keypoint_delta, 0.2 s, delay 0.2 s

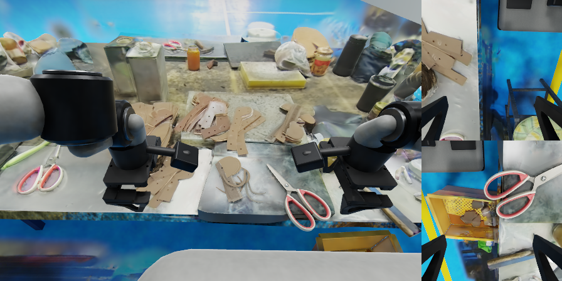R 249 351 220, 1 100 0, 3 0 100, 89. L -129 355 226, -2 100 0, 1 0 -100, 89. Base. Camera 542, 1 71 71, 100 -1 0

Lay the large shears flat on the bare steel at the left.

R500500500500500505500500496 L500500500500500500500500500 B520499495
